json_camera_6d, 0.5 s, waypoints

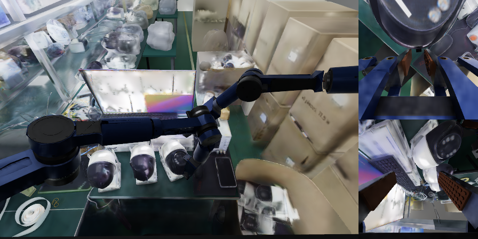R 32 39 726, -57 49 66, -22 69 -69, 73. L 48 234 741, -12 56 82, 71 -53 46, 24. Base. Camera 803, 0 -71 -70
{"right": {"position": [0.032, 0.039, 0.726], "rotation": [0.794, 0.537, 0.286, -0.217, 0.689, -0.691], "gripper": 0.073}, "left": {"position": [0.048, 0.234, 0.741], "rotation": [-0.692, -0.638, 0.337, 0.712, -0.527, 0.464], "gripper": 0.024}, "base": [0.000, 0.000, 0.000]}

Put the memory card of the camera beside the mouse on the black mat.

{"right": {"position": [0.032, 0.039, 0.726], "rotation": [0.794, 0.537, 0.286, -0.217, 0.689, -0.691], "gripper": 0.075}, "left": {"position": [0.047, 0.231, 0.743], "rotation": [-0.692, -0.638, 0.337, 0.712, -0.528, 0.464], "gripper": 0.004}, "base": [0.000, 0.000, 0.000]}
